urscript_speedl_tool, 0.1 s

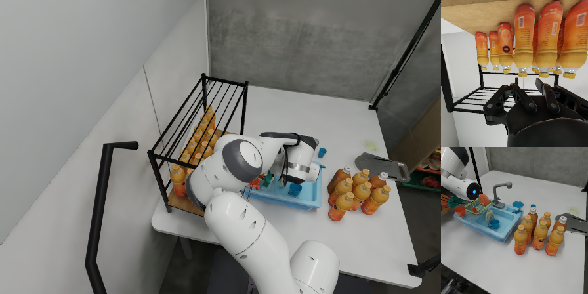R 60 839 688, -90 14 41, -41 0 -91, 52. Camera 1152, 0 76 65, 100 0 0

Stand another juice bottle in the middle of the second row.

speedl(in_tool([0.010, -0.011, 0.134, -0.04, -0.07, -0.02]), a=5)
rq_move(104)
